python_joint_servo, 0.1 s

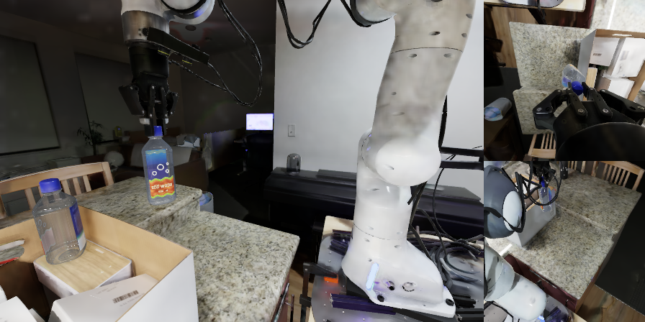R joints 2 -9 20 -110 5 104 21, 480 222 443, 0 3 -100, -3 100 3, 30. Camera 108 537 478, 43 -87 -24, -90 -44 -2
arm.servo_j([0.042, -0.149, 0.350, -1.915, 0.079, 1.810, 0.360])
arm.gripper.move(0.030)

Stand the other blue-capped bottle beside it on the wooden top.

arm.servo_j([0.075, -0.001, 0.409, -1.724, -0.003, 1.757, 0.499])
arm.gripper.move(0.000)
